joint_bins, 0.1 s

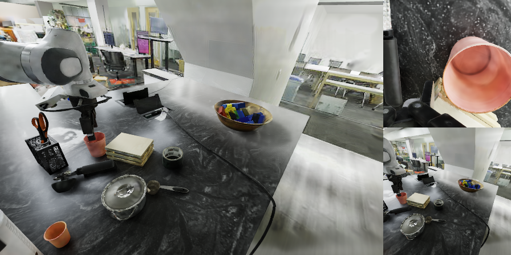R joints 18 16 9 -105 -3 122 63, 566 273 101, 0 0 -100, 60 80 1, 88. Camera 308 -288 474, 76 39 -52, 51 -86 9

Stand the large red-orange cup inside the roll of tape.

128 130 128 127 128 130 128 255
